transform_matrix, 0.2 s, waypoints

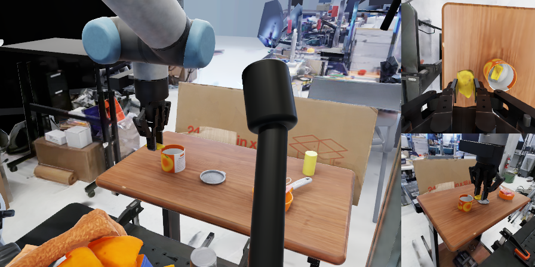R 546 169 116, 0 0 -100, 99 11 0, 23. Camera 3 -262 446, 79 45 -42, 49 -87 0
matrix: -0.111 0.994 -0.002 0.546 0.994 0.111 0.001 0.169 0.001 -0.002 -1.000 0.116; gripper: 0.023

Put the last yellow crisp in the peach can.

matrix: -0.111 0.994 -0.001 0.605 0.994 0.111 -0.001 0.155 -0.001 -0.001 -1.000 0.119; gripper: 0.008
